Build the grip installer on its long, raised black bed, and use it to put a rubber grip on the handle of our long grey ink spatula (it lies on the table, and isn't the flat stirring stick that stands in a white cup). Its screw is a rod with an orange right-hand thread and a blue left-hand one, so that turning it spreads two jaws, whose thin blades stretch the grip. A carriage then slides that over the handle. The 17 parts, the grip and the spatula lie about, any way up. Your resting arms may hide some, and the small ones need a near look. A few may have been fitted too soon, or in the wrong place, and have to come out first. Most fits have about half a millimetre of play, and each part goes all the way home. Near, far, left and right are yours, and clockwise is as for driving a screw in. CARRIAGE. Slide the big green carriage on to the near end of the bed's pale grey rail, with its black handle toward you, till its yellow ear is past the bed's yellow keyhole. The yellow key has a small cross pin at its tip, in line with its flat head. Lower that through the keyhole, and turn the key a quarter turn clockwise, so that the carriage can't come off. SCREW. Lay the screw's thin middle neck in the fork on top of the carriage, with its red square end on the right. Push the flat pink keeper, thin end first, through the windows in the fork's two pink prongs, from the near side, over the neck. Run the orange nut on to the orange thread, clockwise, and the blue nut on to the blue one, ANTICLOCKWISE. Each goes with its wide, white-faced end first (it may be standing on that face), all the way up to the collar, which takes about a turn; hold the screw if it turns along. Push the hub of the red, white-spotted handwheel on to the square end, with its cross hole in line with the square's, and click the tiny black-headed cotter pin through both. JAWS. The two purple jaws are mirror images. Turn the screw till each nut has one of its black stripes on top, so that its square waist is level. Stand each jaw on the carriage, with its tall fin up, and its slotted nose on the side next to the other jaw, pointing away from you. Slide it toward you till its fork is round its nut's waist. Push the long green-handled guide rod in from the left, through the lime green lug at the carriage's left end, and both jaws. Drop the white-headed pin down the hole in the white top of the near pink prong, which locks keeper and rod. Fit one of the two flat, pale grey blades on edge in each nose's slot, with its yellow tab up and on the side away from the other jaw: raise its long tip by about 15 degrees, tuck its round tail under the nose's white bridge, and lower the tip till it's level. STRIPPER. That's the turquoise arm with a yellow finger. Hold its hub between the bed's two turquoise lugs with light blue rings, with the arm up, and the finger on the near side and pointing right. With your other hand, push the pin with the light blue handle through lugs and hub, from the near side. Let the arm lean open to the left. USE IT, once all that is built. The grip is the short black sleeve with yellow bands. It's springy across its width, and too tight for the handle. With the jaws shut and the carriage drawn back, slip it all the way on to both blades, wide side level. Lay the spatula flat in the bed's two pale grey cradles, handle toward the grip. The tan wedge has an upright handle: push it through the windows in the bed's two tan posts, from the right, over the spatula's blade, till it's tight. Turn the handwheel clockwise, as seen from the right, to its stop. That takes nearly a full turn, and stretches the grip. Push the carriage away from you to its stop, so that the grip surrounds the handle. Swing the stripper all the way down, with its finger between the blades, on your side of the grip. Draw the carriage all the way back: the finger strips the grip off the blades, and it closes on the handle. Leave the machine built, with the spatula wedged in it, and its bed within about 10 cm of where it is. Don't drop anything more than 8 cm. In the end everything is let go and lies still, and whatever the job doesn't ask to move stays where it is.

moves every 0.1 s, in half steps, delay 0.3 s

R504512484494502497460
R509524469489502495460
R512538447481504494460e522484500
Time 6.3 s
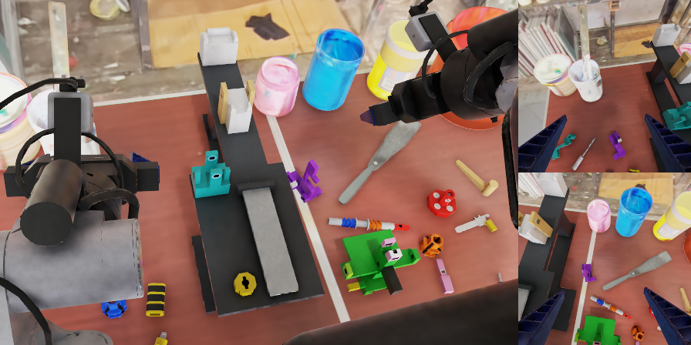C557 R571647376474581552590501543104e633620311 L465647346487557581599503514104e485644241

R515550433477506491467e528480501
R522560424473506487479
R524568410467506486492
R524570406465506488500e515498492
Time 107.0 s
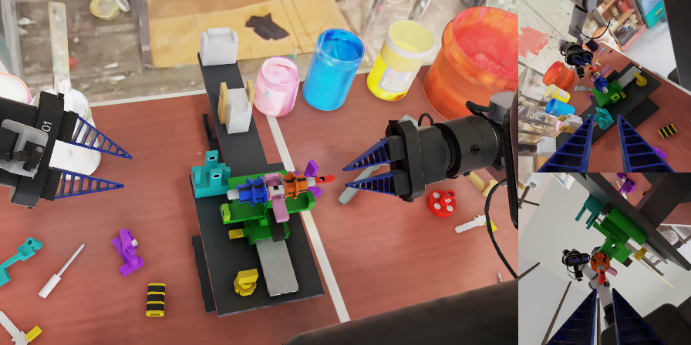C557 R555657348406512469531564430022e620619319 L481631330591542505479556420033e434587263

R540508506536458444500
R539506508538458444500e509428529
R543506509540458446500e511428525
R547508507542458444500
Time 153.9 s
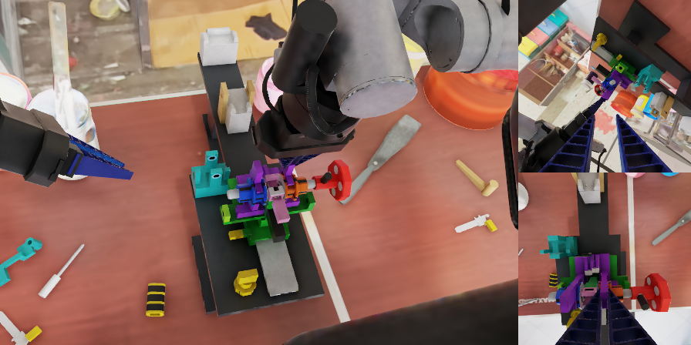C557 R531650348493597525597501523009e599576337 L480632329580560504456554571029e432578262

hold
hold
R500502498
R500502498498500498491
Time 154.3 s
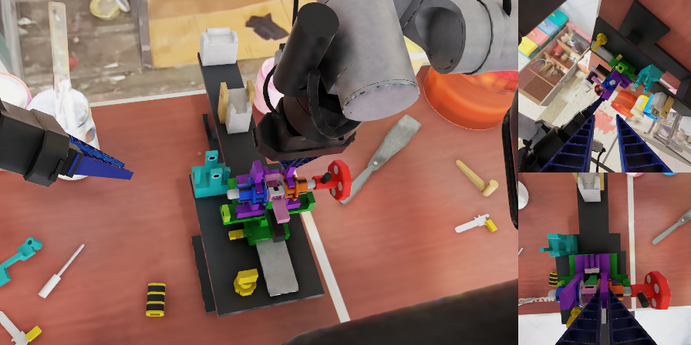C557 R531649347493597525597501523009e599576337 L480632329580560504456554571029e432578262

hold
hold
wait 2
R498500500500500500514 L493512491490492499508
R500500500500500500510 L484524482480482496508
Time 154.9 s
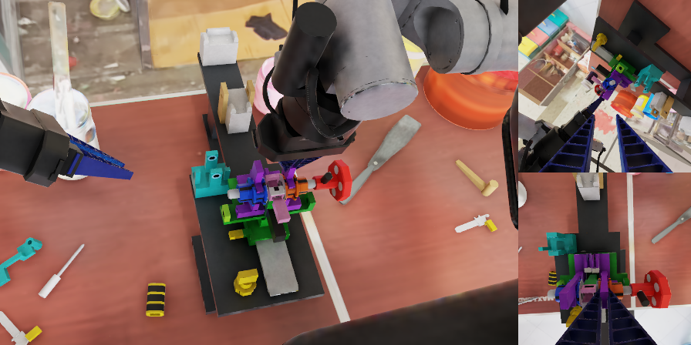C557 R531650347494597524597501523009e599576337 L480632329580560504456554571029e432578262

R500500500500500500507 L475544469471470493505
L470556461463462492500
R500492498 L461568449455456489500
R500482496 L458574445449450488500
R501466492 L454580441447448488500
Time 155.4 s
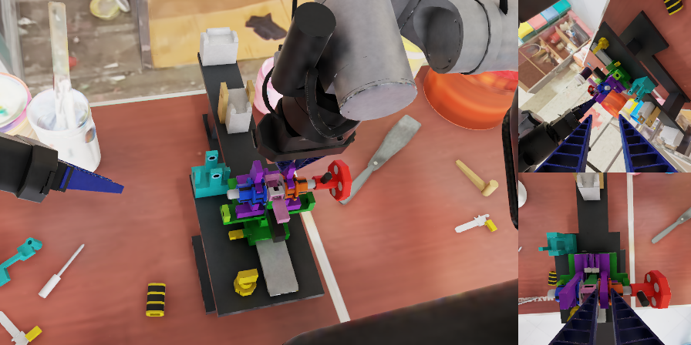C557 R531650347494597524597501523018e598576337 L476637325581557508448566553037e431578257

R501452488 L456578441447448486500
R527456495490506517500e568476499 L456578441447448488500
R552466504478512534500e632492492 L454578443447448488500
R581476515467520547500 L454578443447448488500e500524462
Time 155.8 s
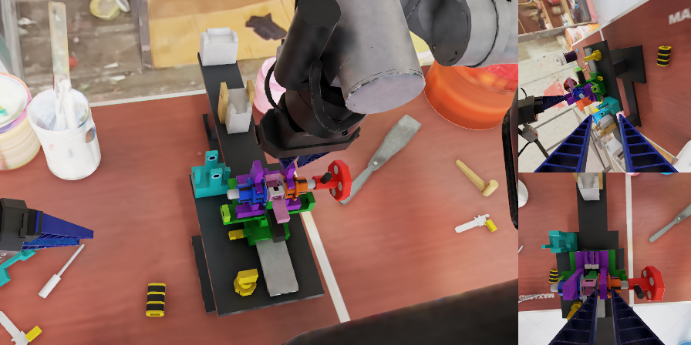C557 R532645345494597524597500523018e601574337 L467652315582554518444583505037e429580247

R591480514460522554500 L454580443447448488500e502530462
R600484521460526556500 L454576445449446488500
R597482519459526558500 L454576445449446488500
R594486524462526550500 L454578443449448488500
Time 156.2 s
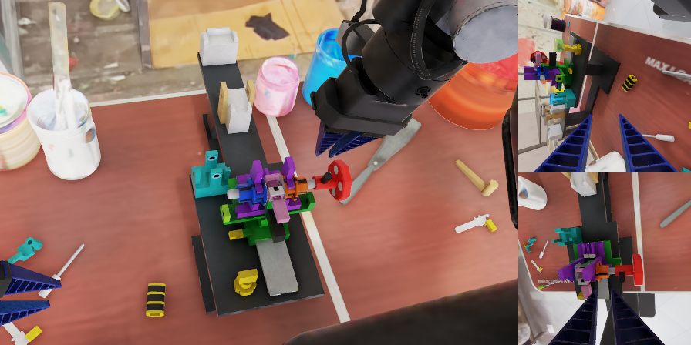C557 R541638346474596510596524514018e622573334 L459666304579556526457580458037e428582241

R586488525467524545500 L456578443449448486500
R570490520472520537500 L454578443447448488500e510546479
R560494519477518528500 L452580440447448488500e512552479
R541496513484512518500e514526479 L455568453455450489500
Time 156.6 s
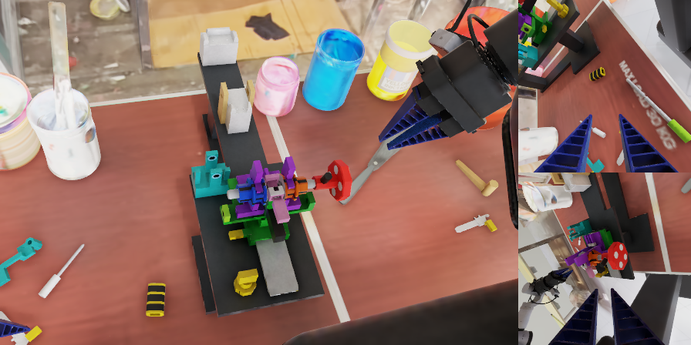C557 R561634349438578490578561488018e653576317 L449681293572560534489559420037e429587237

R529498509491508513500e509522487 L461564453457456491500
R512498503495504508500 L468552462466466494500
R506502503 L475540471474472495500
L482528482480480496500e514536500
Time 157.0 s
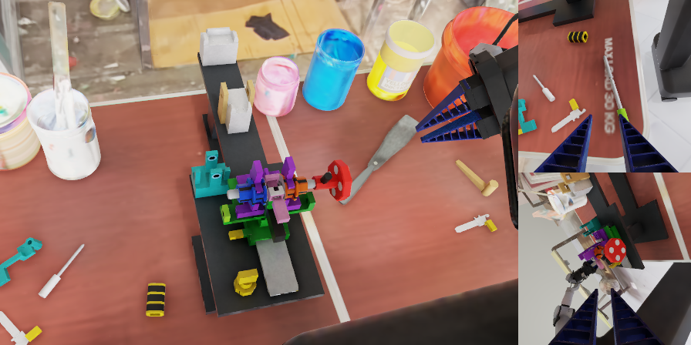C557 R573632352420559486560574468018e659580309 L439699280563569536531520407037e432597234

L489520489488488497500e514532500
L494508501496492498500
hold
hold
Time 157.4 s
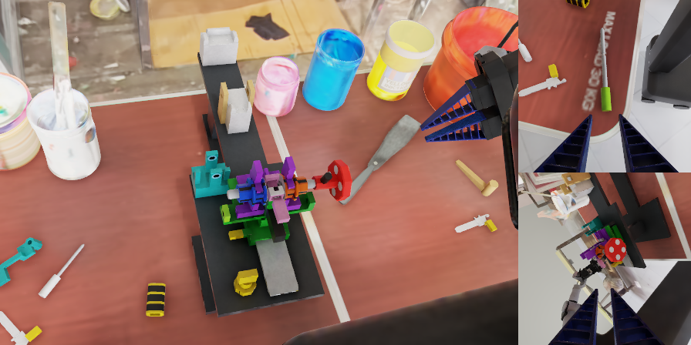C557 R574632352419557486558574466018e659581309 L434706274560573534547502412037e434604235

hold
hold
hold
hold
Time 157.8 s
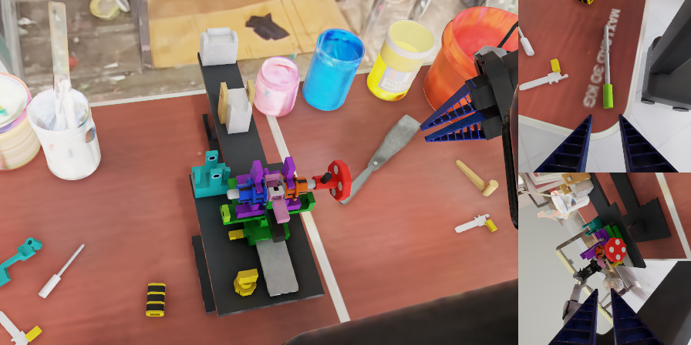C557 R574632352419557486558574466018e659581309 L433707274559573534550501413037e435605235

hold
L510508501
L522518504
L525524507
L523526509
L517522508
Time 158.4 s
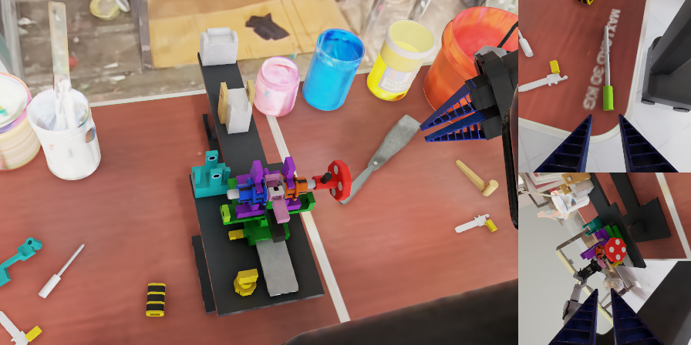C557 R574632352419557486558574466018e659581309 L434707275559573534550501413037e435606235

L511516509e505506494
L508510505e503504492
L505506507
L502504502
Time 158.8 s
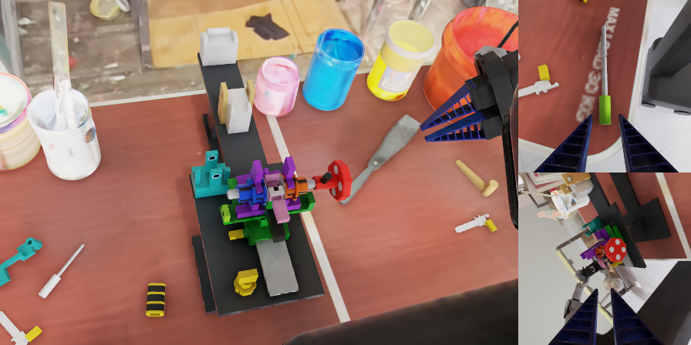C557 R574632352419557486558574466018e659581309 L439713276560573534549500413037e436609236

hold
hold
hold
L498502500500500502463
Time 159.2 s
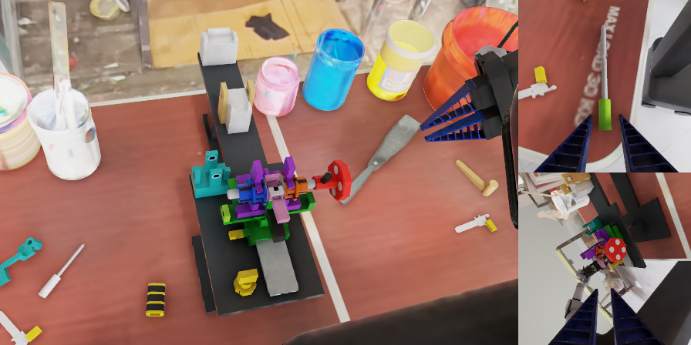C557 R574632352419557486558574466018e659581309 L440714277560573534549500413037e437610235

L498500500500500502463
L498498498500500502478
L498500500500500500486
L500500500500500500486
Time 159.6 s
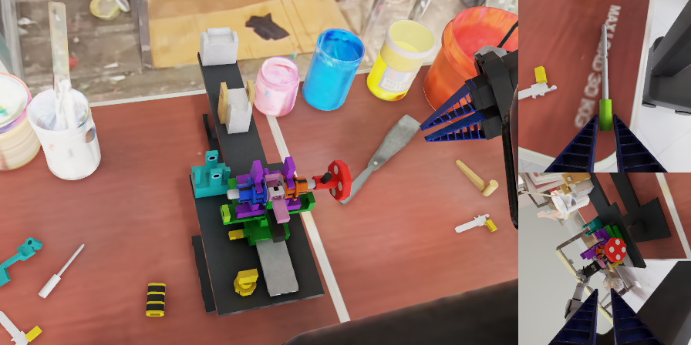C557 R574632352419557486558574466018e659581309 L440714277559573534549500413019e437610235

L500500502500500500486
hold
hold
hold
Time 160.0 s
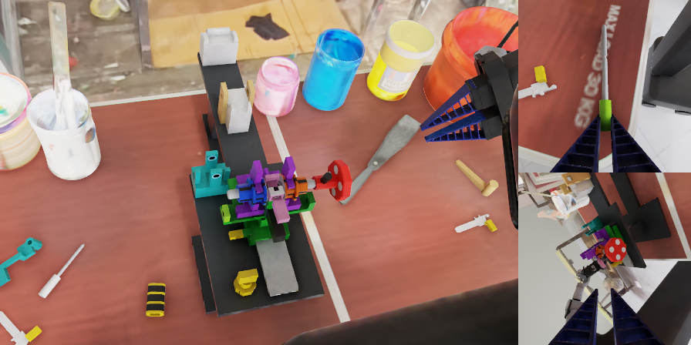C557 R574632352419557486558574466018e659581309 L440714277559573534549500413015e437609235

hold
L502480500
L502458500
L508442517515502506490
L522438535529504511490
